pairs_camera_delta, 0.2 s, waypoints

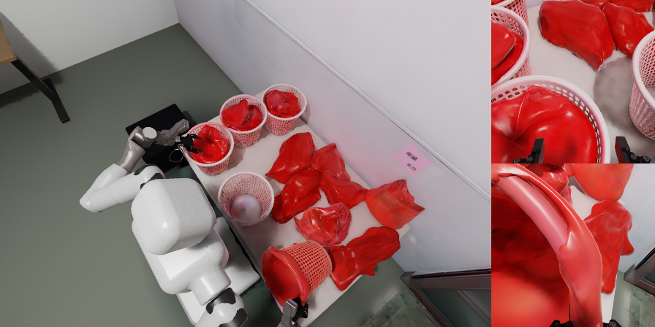R 265 608 1077, 65 -36 67, 76 34 -56, 8. L -236 -98 1228, 78 10 62, 22 88 -42, 70. Camera 1576, 0 -45 -89

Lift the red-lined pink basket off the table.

R: position x=+1 y=-1 z=-2 rotation rx=+0.3 ry=+0.2 rz=+0.1 grip=-8
